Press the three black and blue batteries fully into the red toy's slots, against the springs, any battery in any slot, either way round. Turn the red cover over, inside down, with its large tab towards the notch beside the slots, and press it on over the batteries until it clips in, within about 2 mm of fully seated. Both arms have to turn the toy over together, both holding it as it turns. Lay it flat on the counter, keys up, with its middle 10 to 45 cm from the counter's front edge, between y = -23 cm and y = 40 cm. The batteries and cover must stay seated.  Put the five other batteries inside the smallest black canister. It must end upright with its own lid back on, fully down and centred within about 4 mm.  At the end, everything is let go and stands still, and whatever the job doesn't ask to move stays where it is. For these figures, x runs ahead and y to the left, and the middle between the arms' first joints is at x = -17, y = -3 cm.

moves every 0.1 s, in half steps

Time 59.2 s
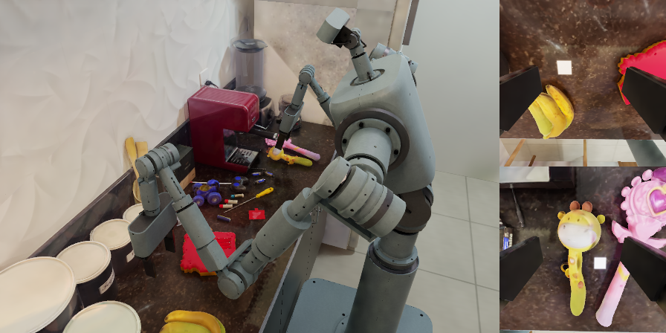C534 R537717612475597507538503592087e613706602 L441703432499600501539500592088e492691406

R501502491493502505500e512504493
R498506468479506517500e544512471 L497496503
R503504454466514529500e577518451 L497496503
R511496454461520531500e594514440
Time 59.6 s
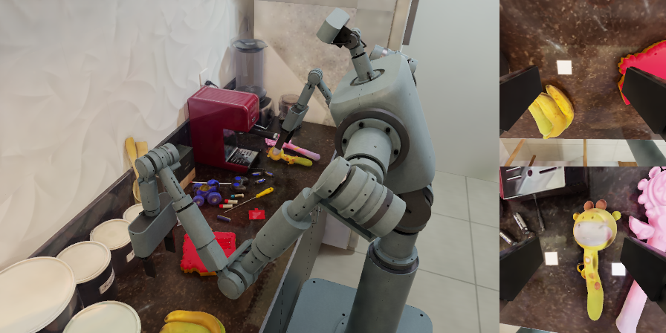C534 R537716607460591493543526586088e623708596 L441704432499600501539500592088e492691406

R519488466464522528500e588508445
R515488483477516518500e562502462
R509498490492506506500e525500483
R501502493
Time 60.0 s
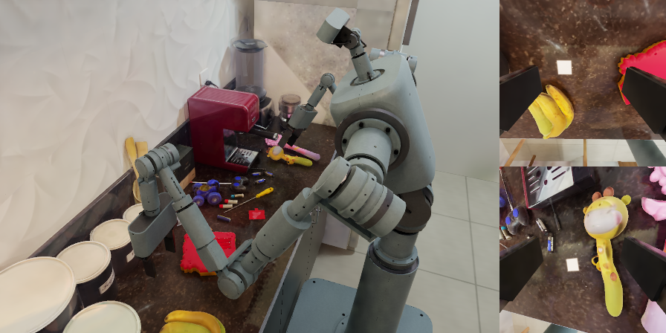C534 R540715604450585485548541578088e635709589 L441704432499600501539500592088e492691406

R498500494
R498500494
R498500494
R498500496
hold
R492506475493498503500e506502482
R475520413471494510500e514508440
R458528340447492518500e527508387
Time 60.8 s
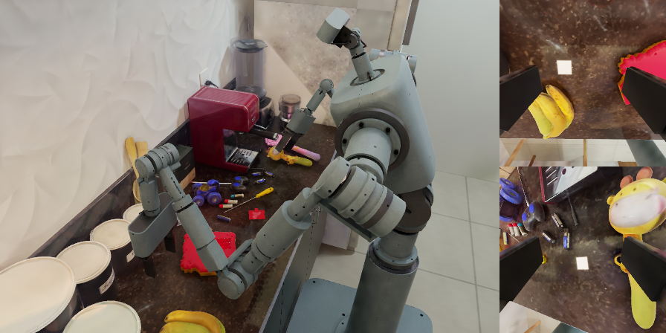C534 R535717591444578471542556571088e637710579 L441704432499600501539500592088e492691406

R447518288426496524500e539498341
R446496274411506526500e542480314
R446470289403520522500e540458304
R447456334407532515500e535438317
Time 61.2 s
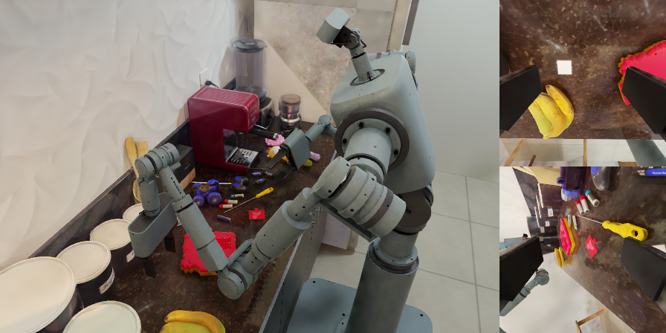C534 R523715551430540441531592526088e644706546 L441704432499600501539500592088e492691406

R454456383417534508500e526430342
R467472425436530502500e514434377
R480484463461522501500e508454425
R495496487485508500500e504482472
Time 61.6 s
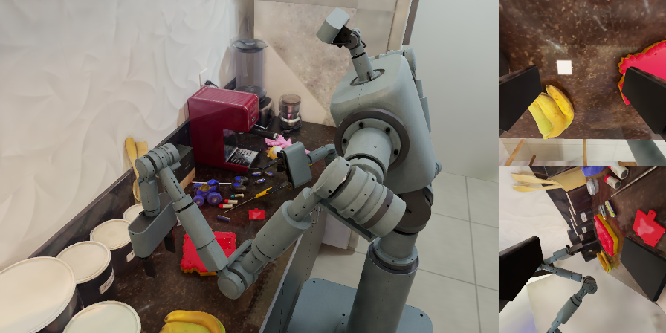C534 R515709532416508446527592472088e648694520 L441704432499600501539500592088e492691406

hold
hold
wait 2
R486498497e493504503
R448494489500502506500e472516511
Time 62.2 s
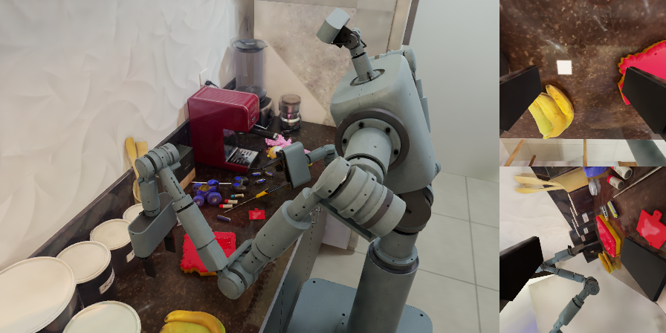C534 R512708532415507447525593472088e645695520 L441704432499600501539500592088e492691406

R400486478499502513500e445530525
R362480459500500515500e418540538
R336472442504498516500e396542547
R326472429508498514500e380538556
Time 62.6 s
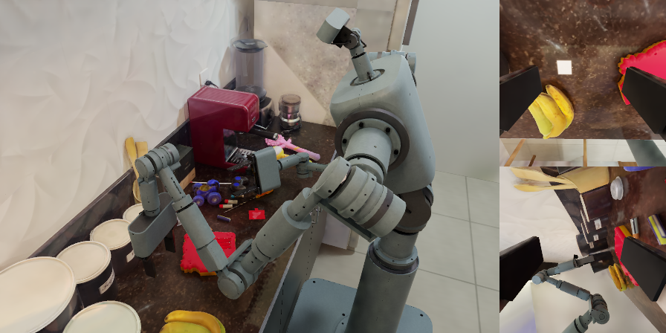C534 R486705525414500448516595472088e631701527 L441704432499600501539500592088e492691406

R322472420514498514500e372528561
R332478418522498511500e366518564
R347486429527500508500e370504562
R369496444529500508500e381494558
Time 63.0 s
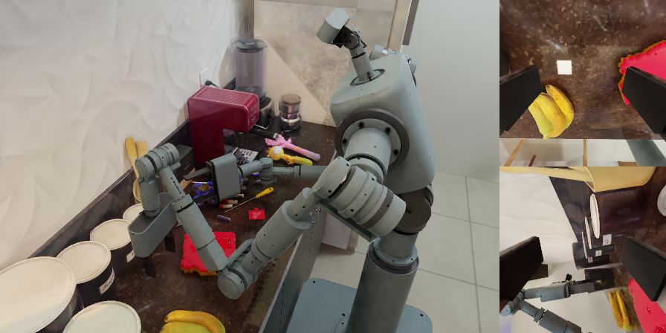C534 R446702508414502449508599489088e602705541 L441704432499600501539500592088e492691406

R394500463529502508500e399488550
R419502481526504505500e425486537
R453502491514502503500e455490523
R484498498e484496509
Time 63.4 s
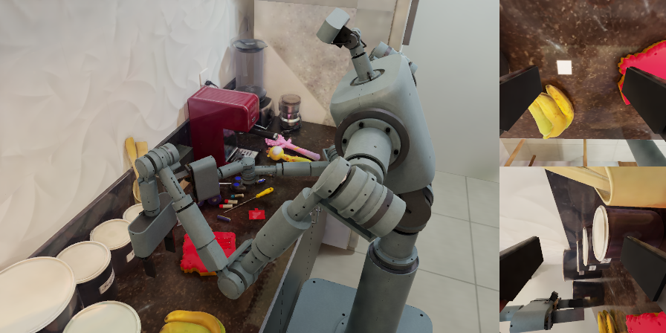C534 R431701504413506451505600503088e587703548 L441704432499600501539500592088e492691406

hold
hold
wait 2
R495506498e497498497
R484518492e485490489
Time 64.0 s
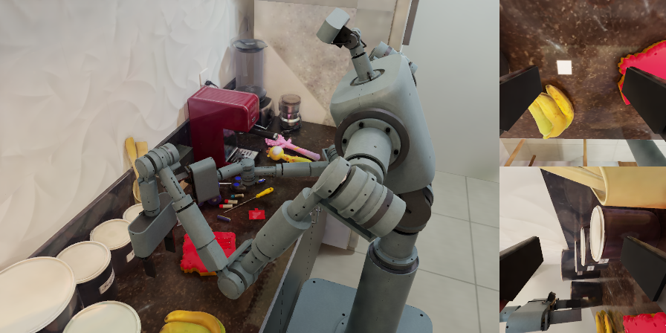C534 R430704504413506451505600504088e586702547 L441704432499600501539500592088e492691406

R475532482e476482478
R470534475e470478474
R474532474e473478476
R485520480e481484484
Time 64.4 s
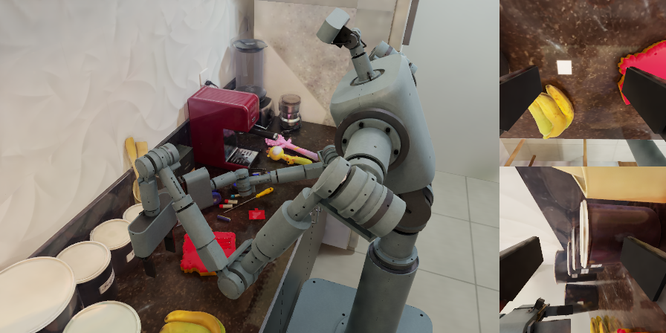C534 R425711499413506451505600504088e581698543 L441704432499600501539500592088e492691406

R494506492e493494494
hold
hold
hold
hold
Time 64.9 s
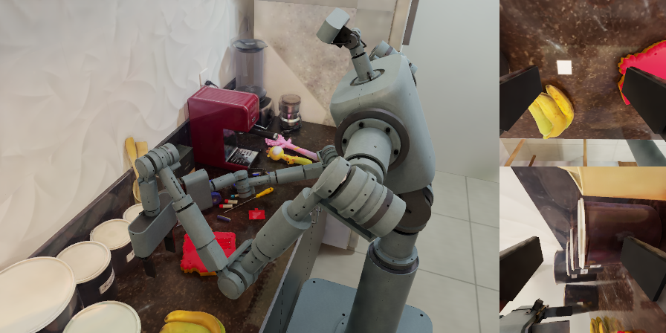C534 R425711499413506451505600503088e580698542 L441704432499600501539500592088e492691406

R497500499500500500460
R496500500500500500460
R496498500500500500470
R496498500502500499488e495504519
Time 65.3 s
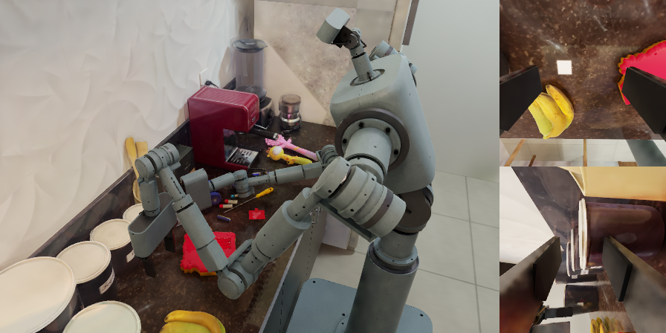C534 R424711498413506451505600503044e579697543 L441704432499600501539500592088e492691406

R496498500500500500495e495506524
R497500497
R495500498
R496500500
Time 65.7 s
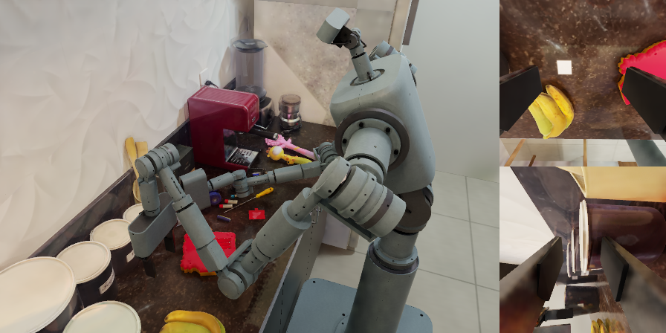C534 R423710498413506451505600503041e578698545 L441704432499600501539500592088e492691406

hold
R497500499500500500477e496504517
R495500498500500500477e492502518
R496500495502500499493
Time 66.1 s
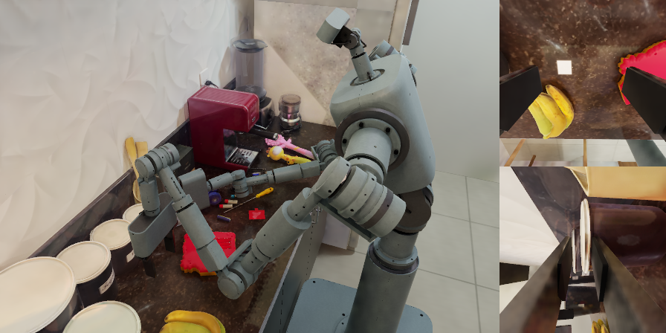C534 R422710498413506451505600503020e577698547 L441704432499600501539500592088e492691406

hold
R498500501500500500481
R498500501500500500481
hold
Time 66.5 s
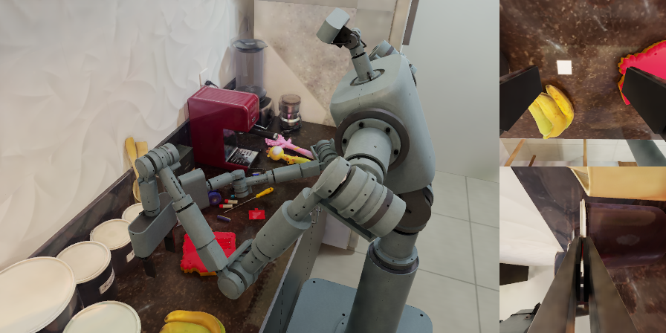C534 R422710498413506451505600504001e577698547 L441704432499600501539500592088e492691406

hold
hold
hold
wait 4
R500496500
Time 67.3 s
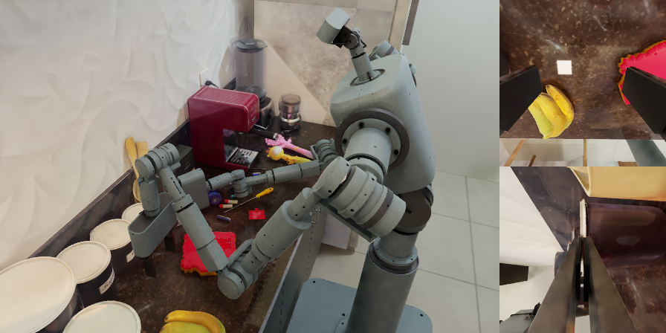C534 R422710498413506451505600504001e577698547 L441704432499600501539500592088e492691406

R500492500
R500488500
R500486500
R513490501
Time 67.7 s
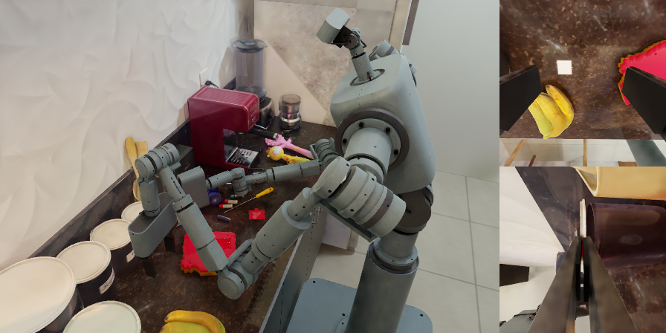C534 R422707498413506452505600503001e577698549 L441704432499600501539500592088e492691406

R523494499e521518524
R520496501e514514524
R523476499
R530450500
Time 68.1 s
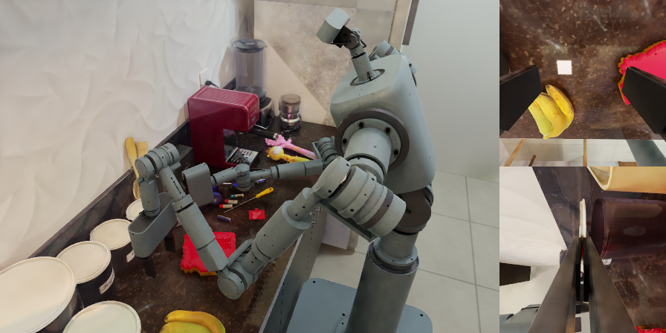C534 R426704498413507452506600503001e581701553 L441704432499600501539500592088e492691406

R526442500
R520440501
R509464501
R502490504e497502510
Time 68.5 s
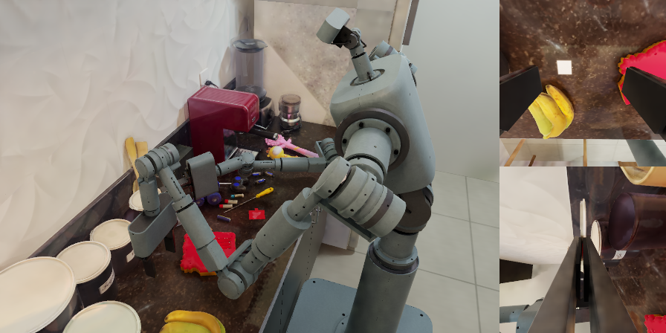C534 R431693497413506452505600504001e584703555 L441704432499600501539500592088e492691406

Re498502512
hold
hold
hold
R507502501498498501500e507502501
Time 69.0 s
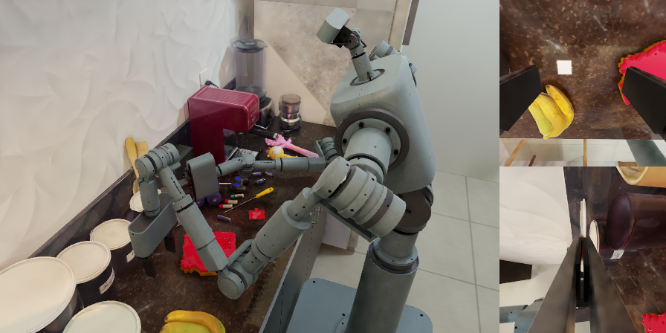C534 R431694497413506451505600504001e585704556 L441704432499600501539500592088e492691406

R528506506493496499500e527510493
R557510513487494495500e556518484
R587514527484492493500e584524474
R610516546483492496500e607524467
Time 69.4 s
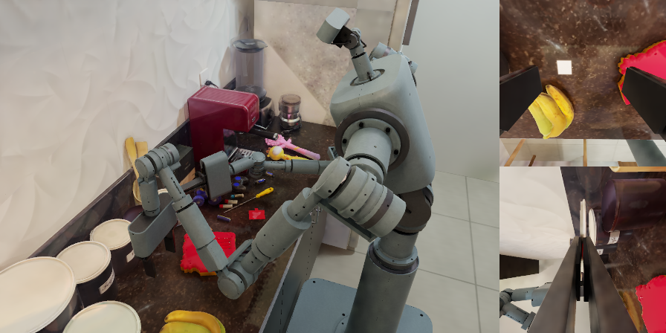C534 R446696501416504445508600495001e598707552 L441704432499600501539500592088e492691406

R630516563484492498500e625518462
R651518578487494499500e639508458
R671516590490496502500e650496456
R684516591497498503500e650482456
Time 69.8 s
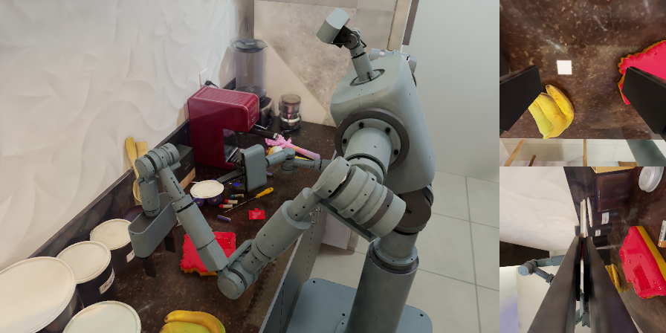C534 R481698517420498440507599487002e627708543 L441704432499600501539500592088e492691406

R695512584505498502500e651468457
R697508568512494502500e640458462
R686504553514494503500e627450467
R667498537516494502500e610448472
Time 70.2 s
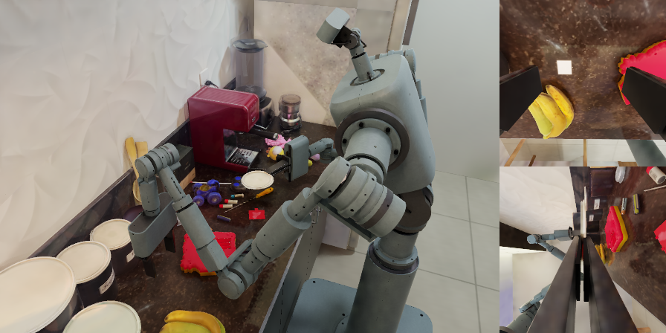C534 R522698530423501436504600497002e655700535 L441704432499600501539500592088e492691406

R645496521517492499500e590450478
R603494509513492499500e564462487
R558496504508496499500e534478494
R522500502e514490497
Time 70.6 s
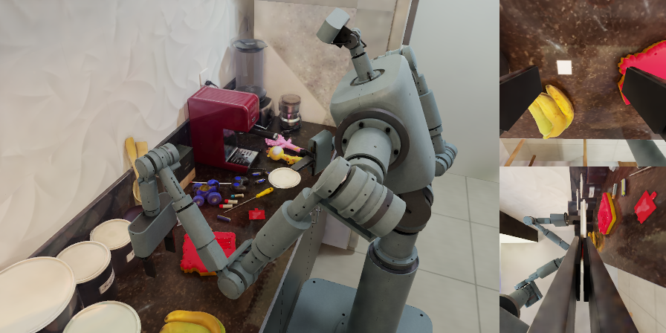C534 R540697532426507433504600505002e668692532 L441704432499600501539500592088e492691406

R504500500
hold
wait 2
L501506519500504500500e500500506
L506520573499516498500e502498525
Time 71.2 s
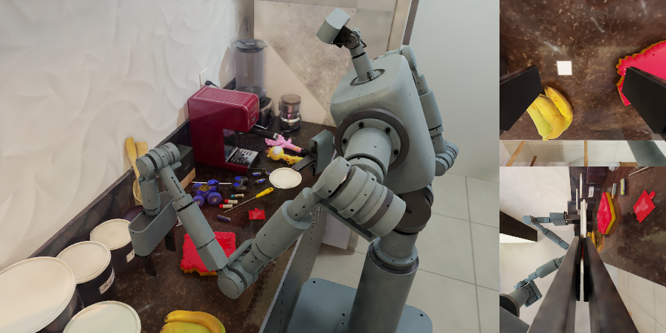C534 R541697532426507433505600505002e669692532 L440704433499600501540500592088e492691406

L519538637498530496500e505496548
L538552683498540496500e510494565
L563556706499546498500e514492576
L585556703498546501500e517488577
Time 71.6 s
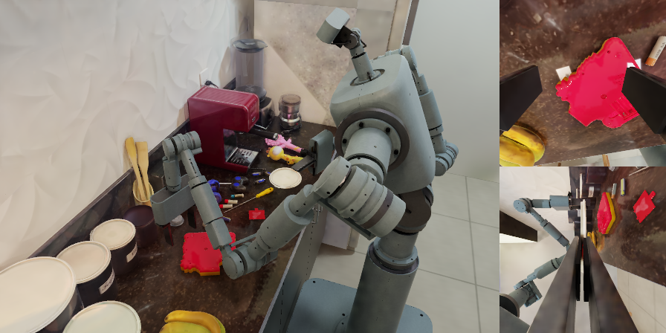C534 R541697532426507433505600505002e669692532 L448715470501600500564499577088e493690419

L592550676498540501500e516488571
L583538633498532501500e515488559
L553524576498518501500e510492535
L520508528500506500500e503496514
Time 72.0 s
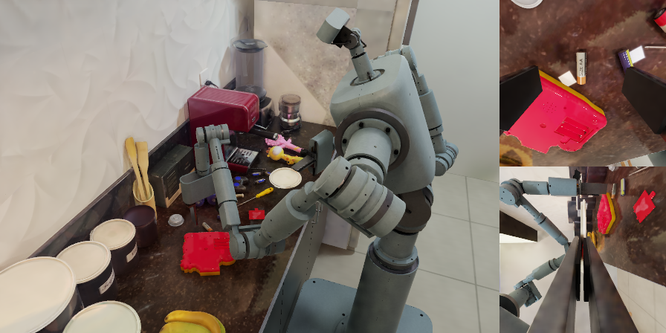C534 R541697532426507433505600505002e669692532 L465723501500600500580500560088e497688432

L504500505
hold
hold
hold
L499510498500498500482
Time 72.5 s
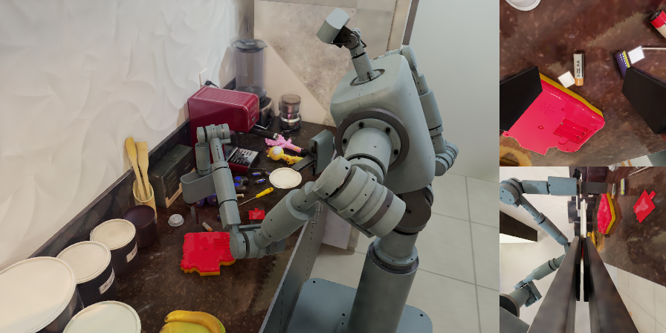C534 R541697532426507433505600505002e669692532 L465723501500600500580500560082e497688432

L497520497500496500482
L498522494500496500475
L498522494500496500479e490502480
L496522495500494500474e485500480
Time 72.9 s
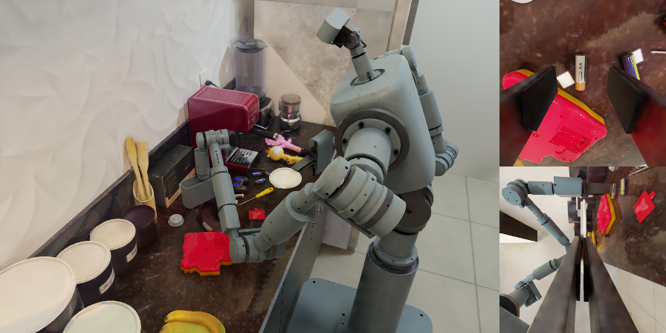C534 R541697532426507433505600505002e669692532 L465727501500600501578499562053e496689429

L495520493498494501479
L498524496498498501493
L500528500
L501528497
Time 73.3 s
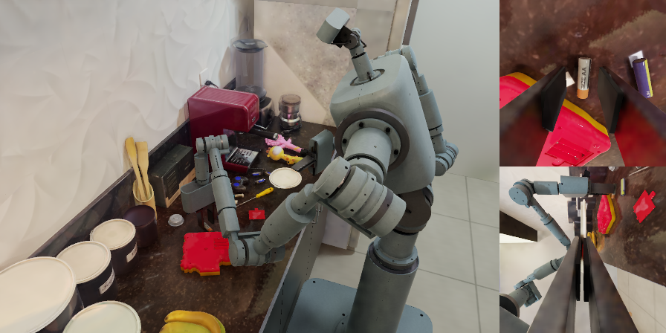C534 R541697532426507433505600505002e669692532 L464732500500600500576500565033e496690427

L501528497e493502483
L499522498e489498485
L499510498500500500468
L500502500500500500468
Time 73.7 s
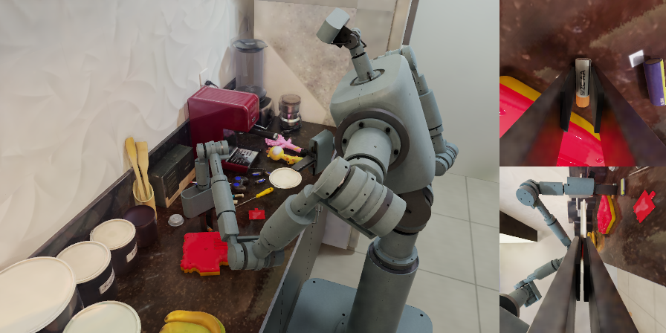C534 R541697532426507433505600505002e669692532 L464736500500600500577500564014e495690425

L500500500500500500485
L500500500500500500489
L500500500500500500489
L500500500500500500489
L500486500
L500472500
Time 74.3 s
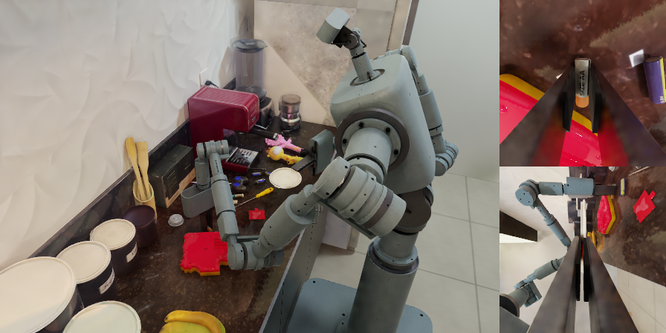C534 R541697532426507433505600505002e669692532 L464735499500600499577501564013e495689425

L501438502
L501406502
L497440503
L497486503
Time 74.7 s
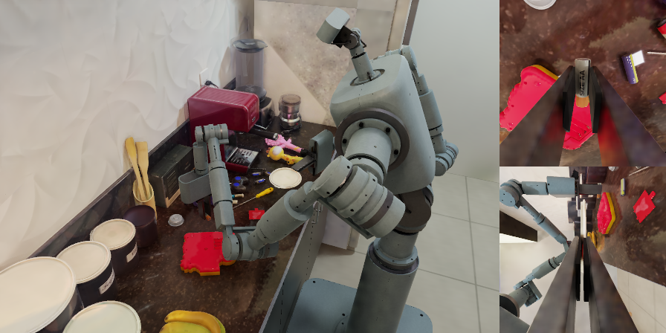C534 R541697532426507433505600505002e669692532 L463721499499600500577501564013e492686429

hold
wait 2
L476490504503498503490e498496505
L412466506511492511490e496488517
L347438496515486522490e494478526
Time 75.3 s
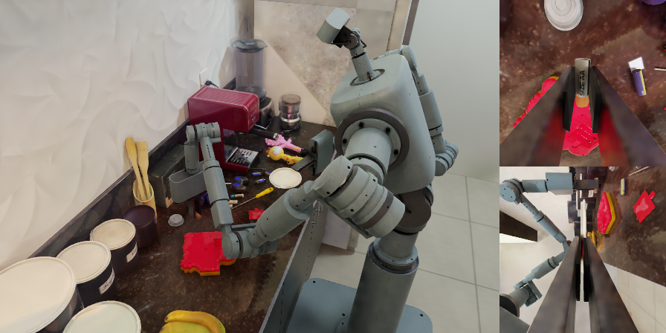C534 R541697532426507433505600505002e669692532 L450717499493600504574502567013e492684431

L317426476515484526490e492472534
L326430455510486524490e494470537
L365446445505488517490e496472532
L424470462502492510490e500482522
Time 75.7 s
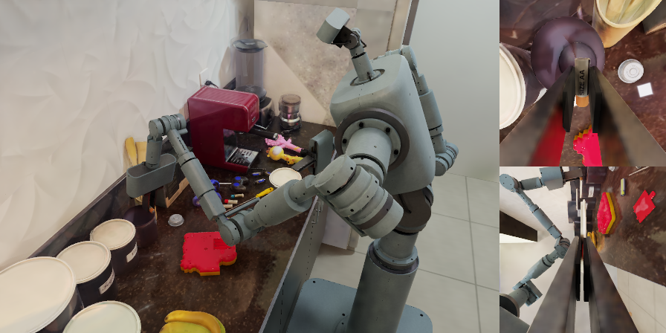C534 R541697532426507433505600505002e669692532 L419705491477597509567509573013e491679437

L472488485e499492509
L497498499
hold
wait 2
L496510502
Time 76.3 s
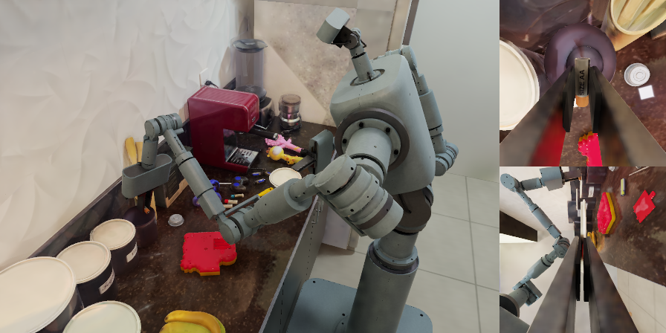C534 R541697532426507433505600505002e669692532 L416704489475597509566510574013e491678437

L493522505
L492526506e485502474
L493526503e478502468
L491526499
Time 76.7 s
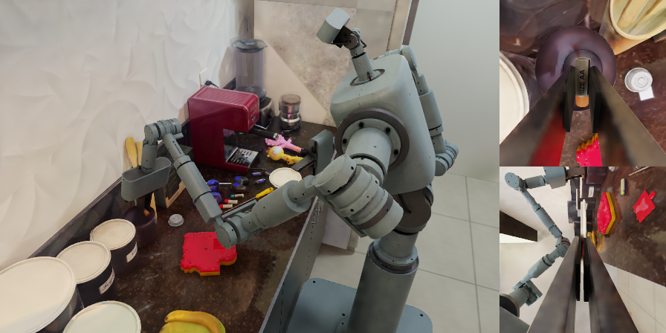C534 R541697532426507433505600505002e669692532 L414708491476596510566509574013e489679434

L490524502
L493526503
L494526500e488502475
L494526500e484502472
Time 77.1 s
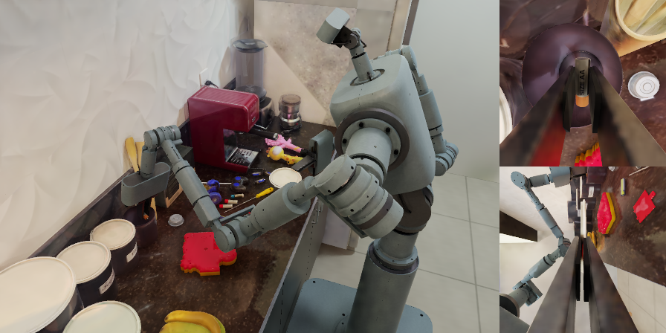C534 R541697532426507433505600505002e669692532 L413714492476596510566509574013e488680431

L493528499
L494528502
L494526502
L494524500
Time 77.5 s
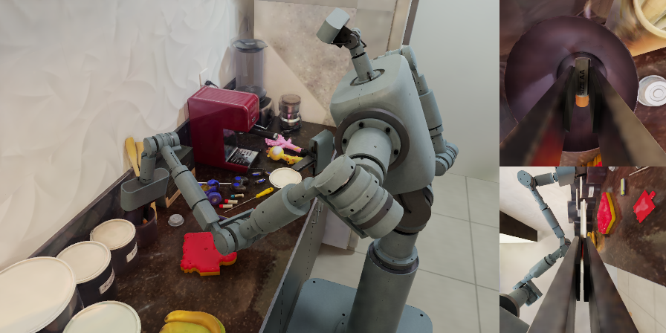C534 R541697532426507433505600505002e669692532 L411720493476596510567509574013e487680429

L494526500e491500484
L494528502e489500483
L494526500
L494526500
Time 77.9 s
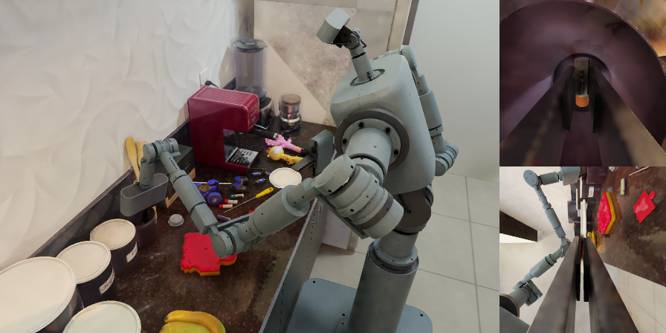C534 R541697532426507433505600505002e669692532 L410726493475596510566509574013e486681427

L494526500
L497514499499500498514
L500502500499500498511
hold
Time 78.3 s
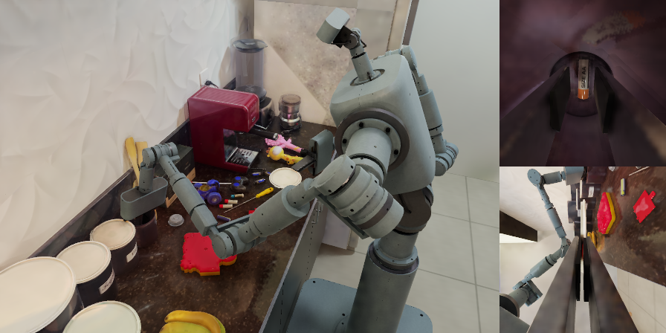C534 R541697532426507433505600505002e669692532 L410729493476597509566509574025e487681427

hold
hold
hold
L509462496
L518424492
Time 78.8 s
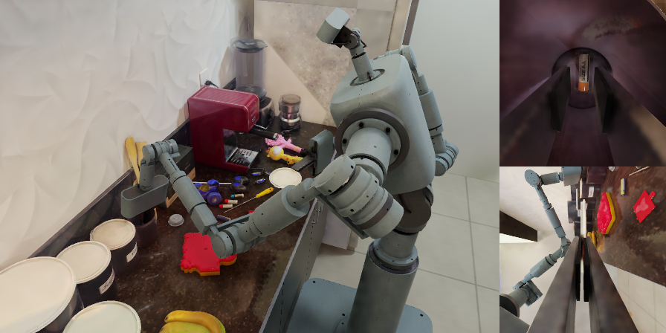C534 R541697532426507433505600505002e669692532 L411724492477597508567510574024e486680427

L519412494
L519412494e483484501
L515420494503500501513e480480499
L513428495501500502513
